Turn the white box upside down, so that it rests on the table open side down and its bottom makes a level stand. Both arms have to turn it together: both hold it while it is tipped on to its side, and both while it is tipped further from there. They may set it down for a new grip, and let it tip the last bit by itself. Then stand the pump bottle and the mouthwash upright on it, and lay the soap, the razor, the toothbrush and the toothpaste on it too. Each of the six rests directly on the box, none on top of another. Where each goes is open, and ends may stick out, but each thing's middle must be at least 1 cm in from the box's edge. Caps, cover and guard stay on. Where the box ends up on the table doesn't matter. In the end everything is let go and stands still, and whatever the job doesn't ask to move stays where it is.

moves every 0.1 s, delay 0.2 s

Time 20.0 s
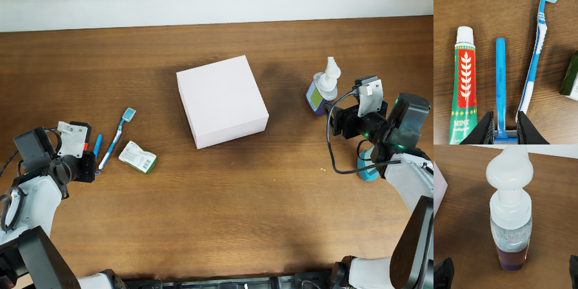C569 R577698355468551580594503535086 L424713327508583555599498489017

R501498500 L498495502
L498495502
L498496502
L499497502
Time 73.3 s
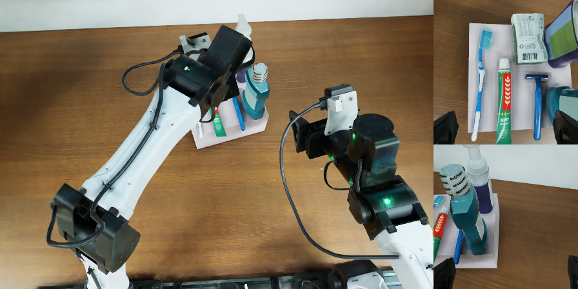C569 R549665333473543586596502529083 L498670352495584554595487529069

hold
hold
hold
hold
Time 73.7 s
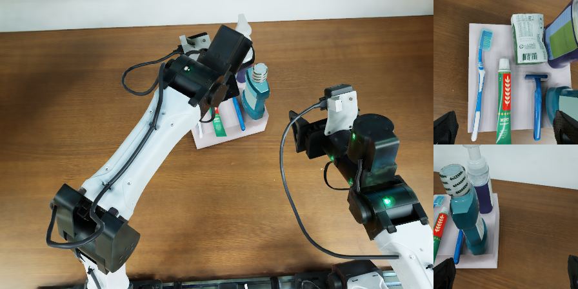C569 R549665333473543586596502529083 L498670352495584554595487529069

done
